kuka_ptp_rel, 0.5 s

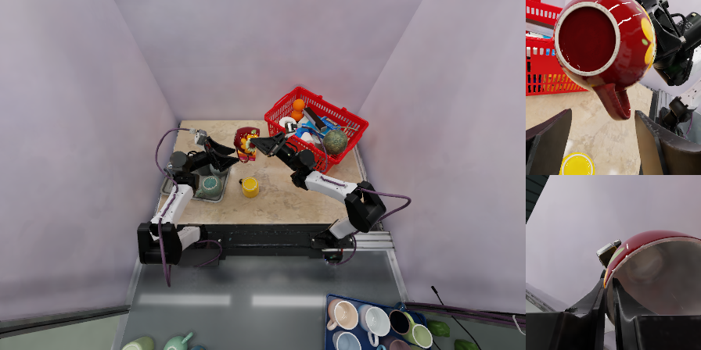R joints 40 87 53 64 -16 76, 288 47 411, 46 76 46, 55 17 -82, 9. L joints -2 64 38 45 64 -40, 278 131 332, 39 -91 13, -87 -32 38, 66. Camera -164 18 969, 48 0 -88, -1 -100 0

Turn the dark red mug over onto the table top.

R: PTP_REL {A1 -2.77, A2 -9.07, A3 2.93, A4 -25.49, A5 -5.41, A6 -11.43}
R: GRIP(0.0)
L: PTP_REL {A1 9.07, A2 -6.91, A3 1.44, A4 -28.90, A5 0.71, A6 26.34}
L: GRIP(43.9)
